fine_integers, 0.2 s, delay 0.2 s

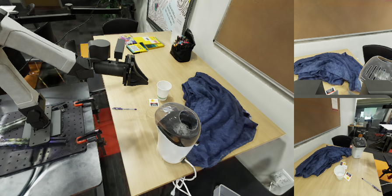R 445 -63 287, 93 -36 -10, -37 -93 -2, 19. Camera 252 -480 662, 31 62 -72, 92 -38 7
44528,-6257,28748,21285,-4230,19306,1882

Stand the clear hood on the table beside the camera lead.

45805,-9686,22053,19829,-5782,18580,1850
